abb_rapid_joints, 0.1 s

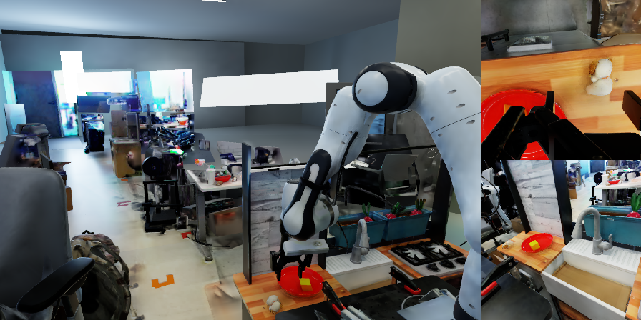R joints 24 31 -1 -134 -1 169 28, 467 206 134, 5 2 -100, 4 100 2, 71. Camera -349 609 747, 94 -27 -23, -27 -96 0
MoveAbsJ [24.1,31.2,-0.5,-134.3,-0.9,168.6,27.6], vmax, fine, tool0;
g_MoveTo 71.1;

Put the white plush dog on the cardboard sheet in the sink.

MoveAbsJ [30.4,42.0,-3.5,-124.9,-0.8,170.2,33.5], vmax, fine, tool0;
